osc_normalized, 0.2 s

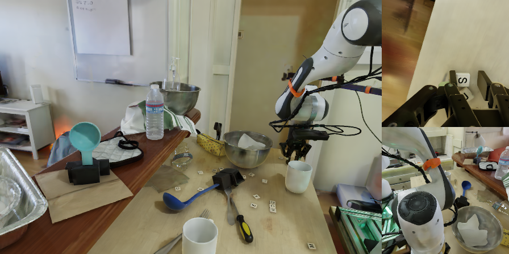R 224 -460 16, 0 2 -100, 95 32 0, 33. Camera 416 598 514, 24 -91 -34, -96 -27 4

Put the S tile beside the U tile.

[0.000, 0.000, 0.000, 0.000, 0.000, 0.000, 0.23]
